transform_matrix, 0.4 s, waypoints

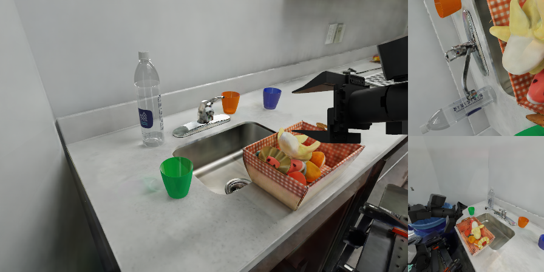R 322 63 225, 88 -10 -47, -42 32 -85, 74. Camera 87 469 418, 69 -51 -50, -59 -81 1
matrix: -0.230 -0.417 0.879 0.322 -0.943 0.318 -0.096 0.063 -0.239 -0.852 -0.466 0.225; gripper: 0.074

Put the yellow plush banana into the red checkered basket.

done
